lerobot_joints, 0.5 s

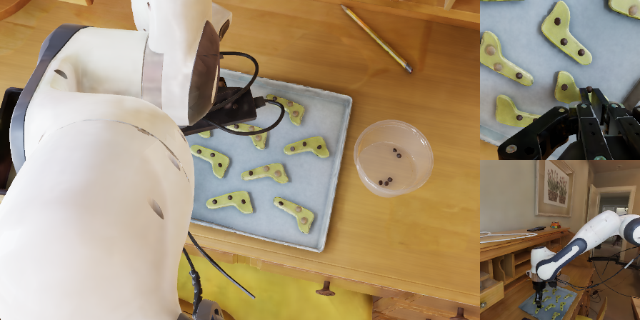R joints 15 47 -9 -87 11 132 -19, 695 98 36, -3 2 -100, -36 93 3, 6. Camera 323 -14 843, 36 3 -93, 8 -100 0
{"j1.pos": 14.7, "j2.pos": 46.8, "j3.pos": -8.8, "j4.pos": -86.6, "j5.pos": 10.8, "j6.pos": 131.8, "j7.pos": -19.0, "grip.pos": 7}

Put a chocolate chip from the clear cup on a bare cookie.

{"j1.pos": 14.7, "j2.pos": 50.0, "j3.pos": -9.5, "j4.pos": -81.8, "j5.pos": 10.5, "j6.pos": 131.6, "j7.pos": -17.2, "grip.pos": 0}
